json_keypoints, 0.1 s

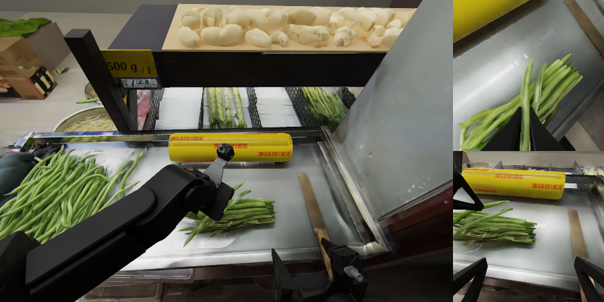R 438 -329 128, 87 14 -48, 16 -99 0, 99. L 563 -189 94, 28 -44 -85, -62 -76 19, 9. Camera 367 -176 523, 61 -5 -79, -4 -100 3
{"right": {"points": [334.1, -345.8, 185.3, 429.0, -270.5, 128.2, 447.7, -388.0, 128.2]}, "left": {"points": [529.5, -136.3, 196.6, 554.4, -200.4, 97.1, 572.3, -178.3, 91.6]}}

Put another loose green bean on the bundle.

{"right": {"points": [334.2, -345.7, 185.4, 428.9, -269.9, 128.1, 447.8, -388.4, 128.1]}, "left": {"points": [528.0, -144.0, 190.7, 552.7, -207.6, 91.2, 567.7, -189.0, 86.0]}}
